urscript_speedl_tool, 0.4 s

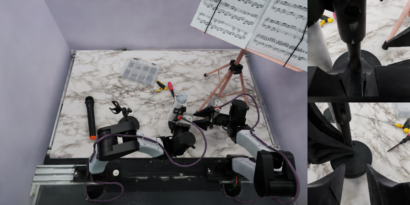R 197 846 399, -93 17 31, 32 1 95, 40. L 135 863 403, 20 15 97, 98 1 -20, 15. Camera 963, 0 87 50, 100 0 0

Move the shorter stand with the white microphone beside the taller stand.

speedl(in_tool([0.000, 0.000, 0.000, 0.00, 0.00, 0.00]), a=5) # right
rq_move(143) # right
speedl(in_tool([-0.070, -0.001, 0.005, -0.01, -0.01, 0.03]), a=5) # left
rq_move(255) # left
